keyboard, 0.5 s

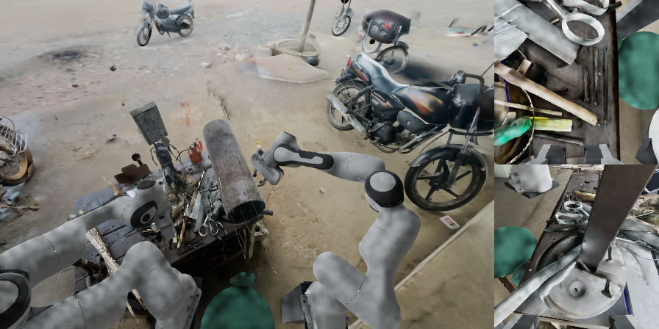R 58 907 623, -52 75 -40, -60 0 80, 45. L -356 939 369, 11 97 -22, 44 -24 -87, 12. Camera 1072, 0 78 62, 100 0 0

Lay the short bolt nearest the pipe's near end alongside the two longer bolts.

L> a1 f2 s1
